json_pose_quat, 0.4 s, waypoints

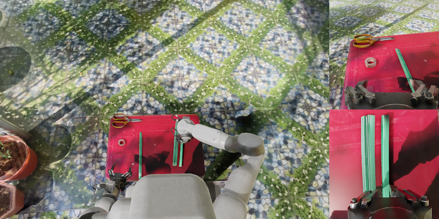R 442 -150 19, -1 0 -100, -10 -99 0, 14. L 291 208 113, 79 -13 -60, -15 -99 2, 88. Camera 59 -16 1387, 42 -2 -91, -2 -100 1
{"right": {"position": [0.442, -0.150, 0.019], "rotation": [0.000, 0.999, -0.052, -0.005], "gripper": 0.014}, "left": {"position": [0.291, 0.208, 0.113], "rotation": [0.041, 0.893, -0.065, 0.443], "gripper": 0.088}}

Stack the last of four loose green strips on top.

{"right": {"position": [0.445, -0.152, 0.021], "rotation": [-0.001, 0.999, -0.053, -0.002], "gripper": 0.012}}
